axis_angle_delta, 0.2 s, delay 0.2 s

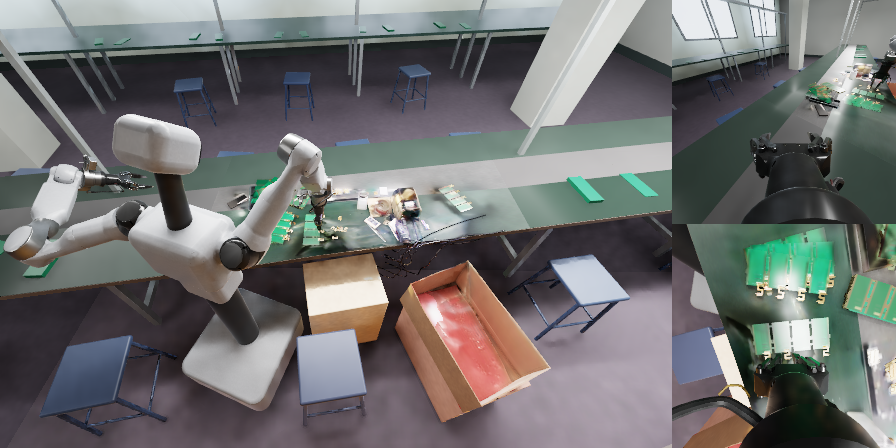R 439 -266 30, -1 0 -100, 96 27 -1, 24. L 298 568 188, 72 -40 -57, -49 -87 -1, 88. Camera -377 -656 1115, 61 23 -76, 35 -94 0

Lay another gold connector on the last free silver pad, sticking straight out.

right position: 0.8 -1.0 1.3; rotation: -0.02 -0.11 -0.99 5.5; gripper: 2.5
